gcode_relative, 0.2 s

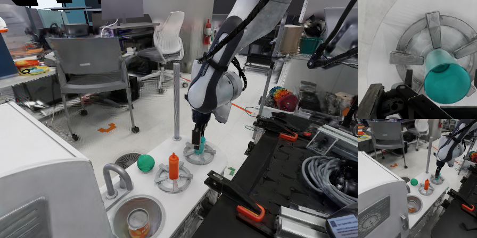R 586 -177 62, 0 0 -100, -36 93 0, 75. Camera 240 375 568, 54 -66 -52, -77 -63 0

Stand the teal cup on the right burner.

G91 G1 X-1.7 Y1.6 Z3.0 A0.0 B0.0 C0.0 S75.6
